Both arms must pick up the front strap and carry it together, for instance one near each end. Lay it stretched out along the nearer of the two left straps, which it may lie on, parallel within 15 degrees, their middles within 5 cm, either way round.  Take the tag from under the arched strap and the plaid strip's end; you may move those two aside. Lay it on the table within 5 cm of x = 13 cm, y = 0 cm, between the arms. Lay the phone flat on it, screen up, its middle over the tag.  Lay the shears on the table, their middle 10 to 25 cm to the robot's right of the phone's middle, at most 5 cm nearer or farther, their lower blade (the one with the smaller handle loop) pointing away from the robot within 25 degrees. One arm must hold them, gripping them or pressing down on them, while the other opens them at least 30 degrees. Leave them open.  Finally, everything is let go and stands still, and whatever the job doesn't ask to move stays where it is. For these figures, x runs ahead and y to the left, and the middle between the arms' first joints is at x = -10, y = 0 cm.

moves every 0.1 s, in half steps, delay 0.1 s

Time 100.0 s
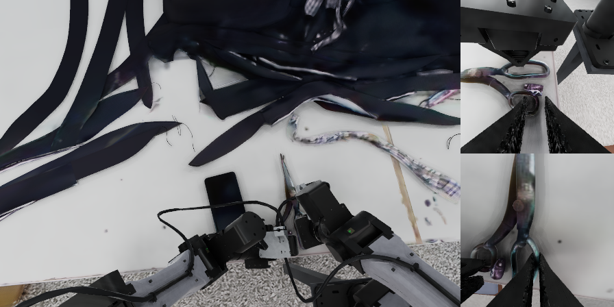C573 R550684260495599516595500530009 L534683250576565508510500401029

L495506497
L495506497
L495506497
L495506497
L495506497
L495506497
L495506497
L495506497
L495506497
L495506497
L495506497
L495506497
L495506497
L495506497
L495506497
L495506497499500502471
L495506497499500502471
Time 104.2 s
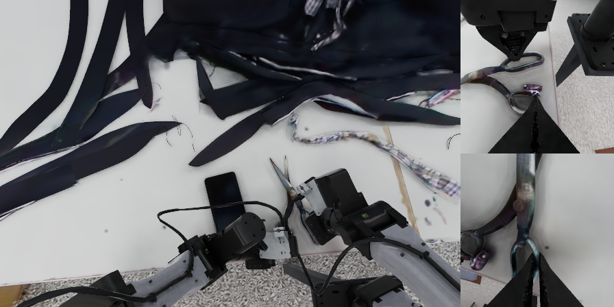C573 R555684263491599511582501558009 L535682249577563507510500400000

R502496522503454503492 L494512500
R501496520503460503492 L493512498
R499498519503462503492 L493512498
R499498519501464504492 L493512498
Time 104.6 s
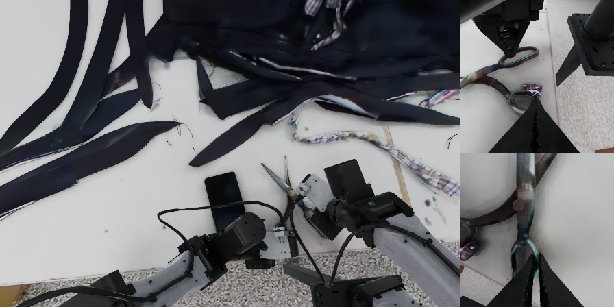C573 R557684267489599509567500575009 L535682249577563508510500400000

R499498519501464504492 L493512498
R499498519501462504492 L493512498
R498498515501470506492 L493512498
R494498510501480506492 L493512498
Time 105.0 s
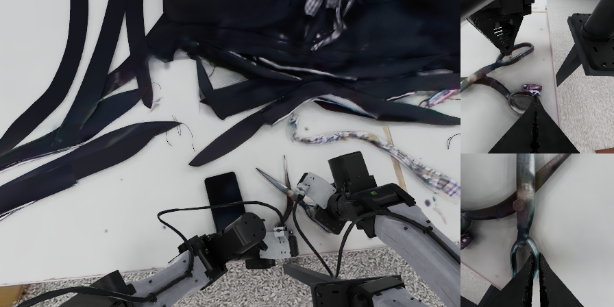C573 R558684269488599507556500583009 L535682249577563508510500400000

R493498504501488506492 L493512498
R492498502501492506492 L493512498
R492498502500494506492 L493512498
R492500502500494506492 L493512498
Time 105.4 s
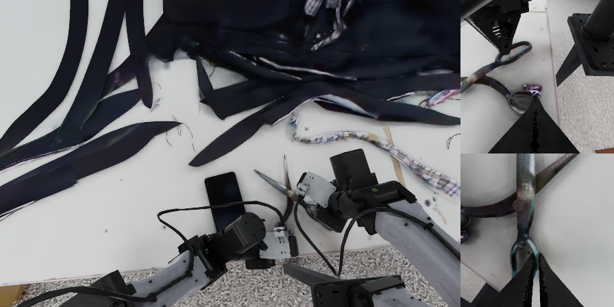C573 R558684270488599507552500586009 L535682249577563508510500400000

R492500500500496506492 L493512498
R492500500 L493512498
R491500498 L493512498
R491500498 L493512498
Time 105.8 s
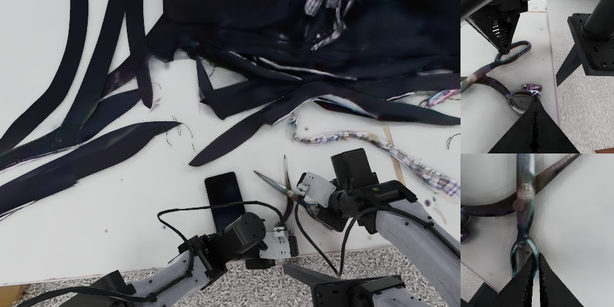C573 R558684270487599507550500587009 L535682249577563508510500400000

R491500498 L493512498
R493500498 L493512498
R493500498 L493512498
R493498498 L493512498
R495498497 L493510498
R495498497499500502514 L493504498499500504520
R495498497499500502514 L493498498499500504520
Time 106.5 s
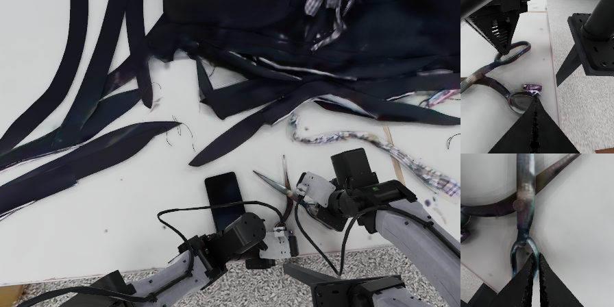C573 R558684270486599507549501587010 L534682250577563508510500401006

R498486499500500500512 L495484497499500502514
R510478499500502492500 L498468500
R516470500501502489500 L499458502
R521466493499504488500 L500448502
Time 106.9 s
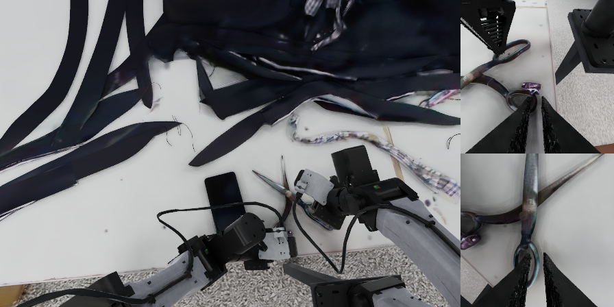C573 R555682272480598508549503587022 L533683249575566507510499401019

R523458486497504488500 L503430505
R525450483497502486500 L508414508504500493500
R530440482495502487500 L501396512507500488500
R537436482494502485500 L498384515510502483500
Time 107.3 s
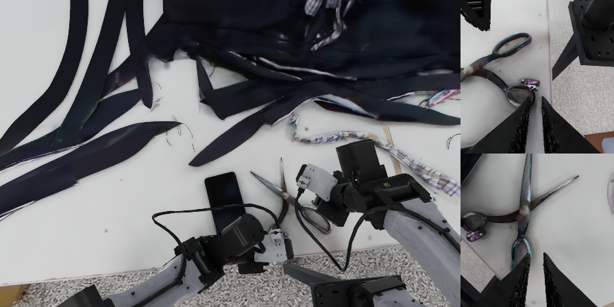C573 R554674273479597510549502587022 L529682246569572505511496401019

R546436478492502485500 L494374518513502478500
R549438475492500484500 L489372521514502474500
R548446471492498484500 L486378516514506474500
R544454470492498484500 L482384511514508476500
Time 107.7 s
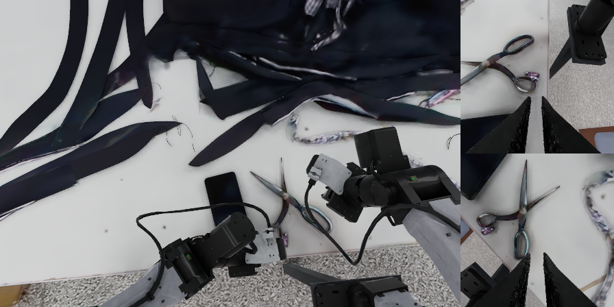C573 R557662275479597512551501586022 L522673247568573506515495401019

R538474470490496486500 L493400504512512476500
R532490471490498486500 L502414501512512476500
R527500475492496485500 L511422503512512476500
R523504478494498485500 L514420507514512476500
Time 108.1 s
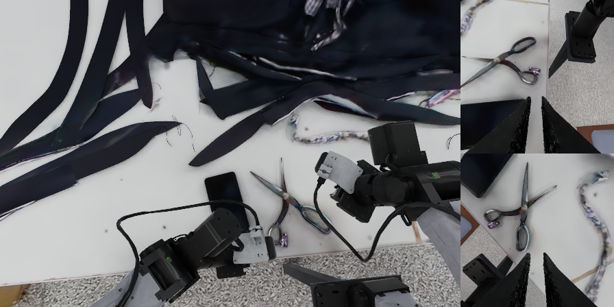C573 R559657273479597509551502586022 L516668246567574505515493401019

R523502484497498486500 L519418510518510473500
R523502484497498486500 L526418512519510470500
R522502488498498486500 L531422515519510470500
R521502493499500488500 L531426515517510471500
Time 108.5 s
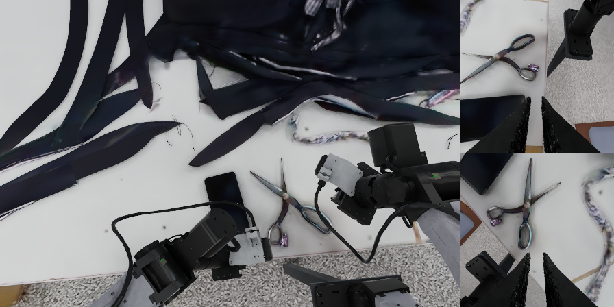C573 R560657272480598508550503587022 L515667245566575505515493401019

R517504496499500490500 L531426515518510473500
R512504497500500494500 L531426515517510471500
R506502500 L531432515518508473500
L529444515515506478500
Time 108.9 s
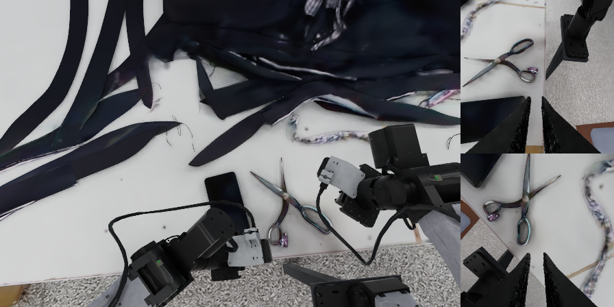C573 R562657271484598508550501587022 L515664245569572505513494401019

L525460516513504484500
L520470515510502489500
L516476514508500492500
L511484512505500495500
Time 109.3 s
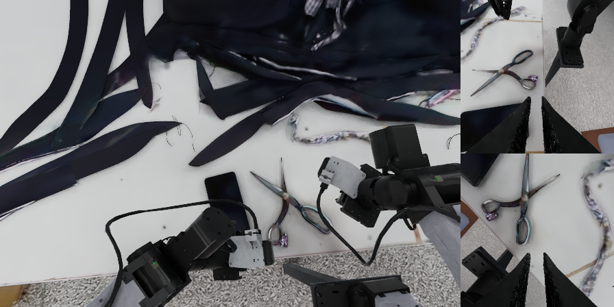C573 R562657271485599508550500587022 L518659246574567506510498401019

L504494507
hold
hold
L500506498
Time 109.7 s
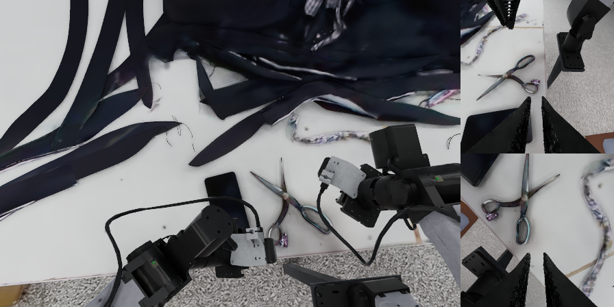C573 R562657271485599508550500587022 L519657247576565507510499400019

L500506498
L500504498
L500504498
L500504498
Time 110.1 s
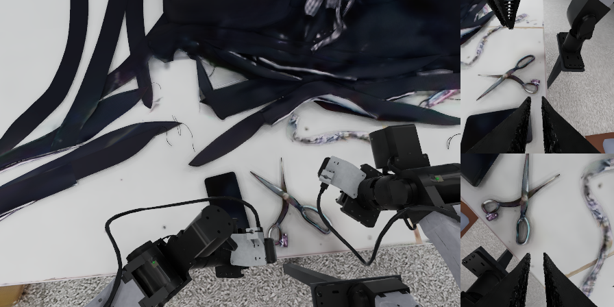C573 R562657271485599508550500587022 L519657247576565507510499400019

L500504498
L500504498
L500504498
L498504500
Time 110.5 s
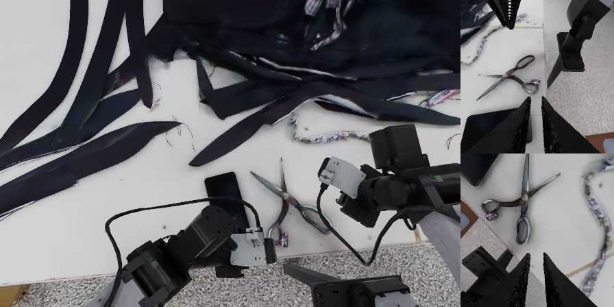C573 R562657271485599508550501587022 L519657247576565507510499400019

L498504500
L498504499
L500504498
L498504499
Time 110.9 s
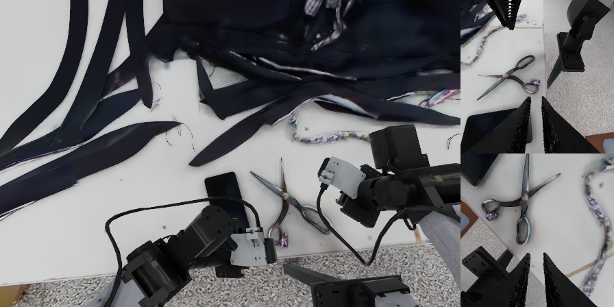C573 R562657271485599508550501587022 L519657247576565507510499400019

L498504499
L498504500
L498504499
L498504499
done
